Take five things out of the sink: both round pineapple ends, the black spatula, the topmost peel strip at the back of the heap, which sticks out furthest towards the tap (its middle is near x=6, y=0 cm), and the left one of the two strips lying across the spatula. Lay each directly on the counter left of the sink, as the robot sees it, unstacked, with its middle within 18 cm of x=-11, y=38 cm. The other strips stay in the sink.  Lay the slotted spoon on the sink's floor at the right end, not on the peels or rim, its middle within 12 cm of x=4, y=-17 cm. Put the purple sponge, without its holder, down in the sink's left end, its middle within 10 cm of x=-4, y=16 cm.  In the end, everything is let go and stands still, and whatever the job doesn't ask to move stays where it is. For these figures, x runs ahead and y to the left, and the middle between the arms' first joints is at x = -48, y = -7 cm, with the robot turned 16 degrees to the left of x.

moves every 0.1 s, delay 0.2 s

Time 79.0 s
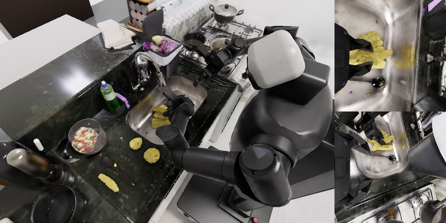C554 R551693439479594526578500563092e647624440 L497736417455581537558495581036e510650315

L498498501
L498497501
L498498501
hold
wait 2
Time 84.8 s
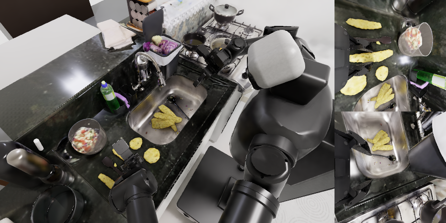C554 R551693439479594526578500563092e647624440 L452703323463580547576496565036e503610225

L501502500500501500520
L501501501500500500517
L501501500500500499508
hold
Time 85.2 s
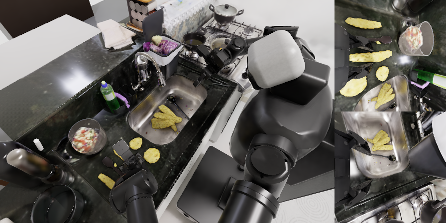C554 R551693439479594526578500563092e647624440 L452704323464580547576496565053e503610225

hold
hold
hold
L500494501
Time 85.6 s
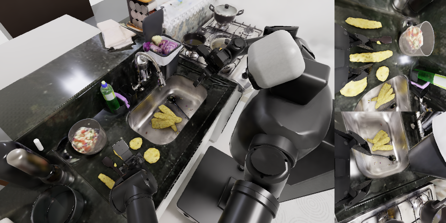C554 R551693439479594526578500563092e647624440 L452704323464581547576496565055e503610225

L500489500
L498483501
L498482500
L498482501
L498482500
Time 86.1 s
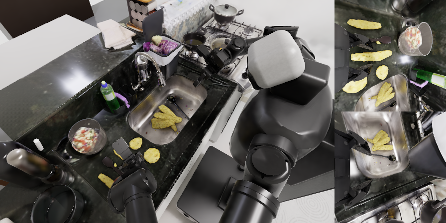C554 R551693439479594526578500563092e647624440 L453699323465581547576495565055e504609224

L499486500
L498492500
L499497500
L499498500
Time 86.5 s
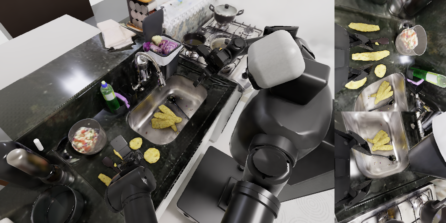C554 R551693439479594526578500563092e647624440 L452695323465581547576496565055e505608223

L499498500
L499498500
hold
hold
L498499503e498501502
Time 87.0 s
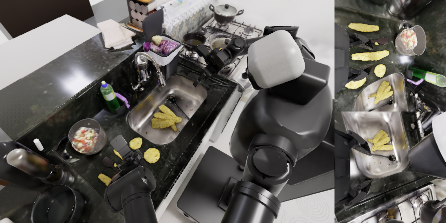C554 R551693439479594526578500563092e647624440 L452694324464581547576496565055e504608224

L492499511500499501500e491503509
L484499524501498501500e481506519
L477498538502497501500e472508530
L473496549501497501500e467509541
L473494559501497500500e464509550
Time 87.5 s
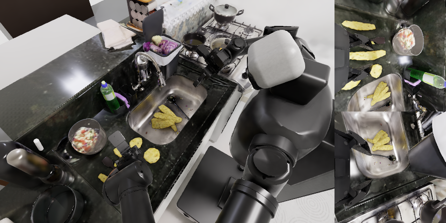C554 R551693439479594526578500563092e647624440 L447694332462580547574496567055e498610231

L475490569501496500500e465507559
L478487575501496501500e469504565
L485484579501496501500e474501569
L492484577501496500500e481499570
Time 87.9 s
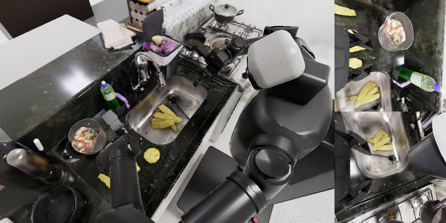C554 R551693439479594526578500563092e647624440 L438690357459579545570495571055e487612252

L499482575500497500500e488497569
L504482568499497500500e494495565
L509482561500497500500e499494558
L510484551e503494548
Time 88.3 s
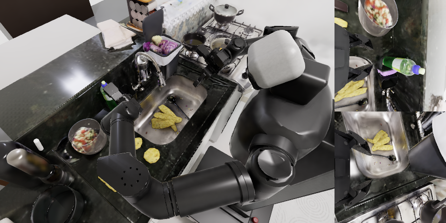C554 R551693439479594526578500563092e647624440 L438684386457580542566495575055e482612278

L510489537499498501500e504495536
L506494521e503497523
L503498509e502499509
hold
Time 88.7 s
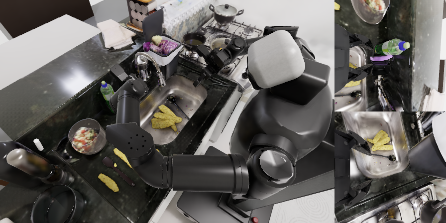C554 R551693439479594526578500563092e647624440 L442678402456580541564496577055e483610293

hold
hold
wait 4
L497505503500498500480
L494510505500496500480
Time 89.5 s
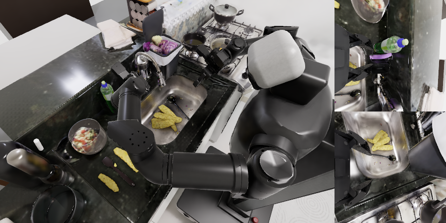C554 R551693439479594526578500563092e647624440 L442678402455580541563496577055e483610295

L496511504500496499484
L496511503500496499494
L494511504500495500500
L497509504500496500500
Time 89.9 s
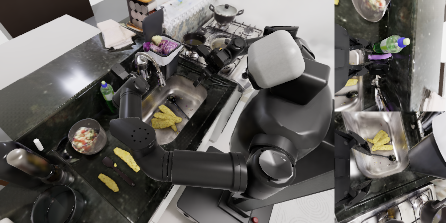C554 R551693439479594526578500563092e647624440 L440682404453580538559496581035e484611298

L498510504
L495511504
L495512504
L496510503
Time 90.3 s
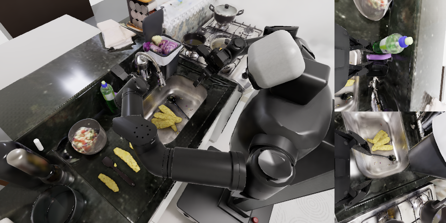C554 R551693439479594526578500563092e647624440 L438685405452580537556495583035e485613301

L498506502500500500465
L500503501500500500465
L501501500500501500474
L501501500500501500485
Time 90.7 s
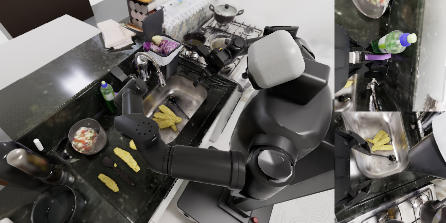C554 R551693439479594526578500563092e647624440 L437687406452579537556495583016e486614303

L500501500500500500485
L500501500500500500485
L500495499
L501489499
L500483500
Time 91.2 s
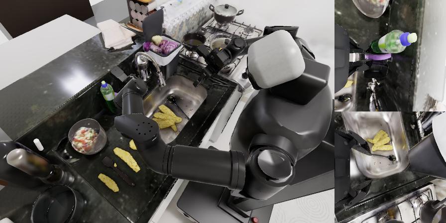C554 R551693439479594526578500563092e647624440 L437687406452580537556496583016e486614303

L499487501
L499487501
L500486500
L500481501
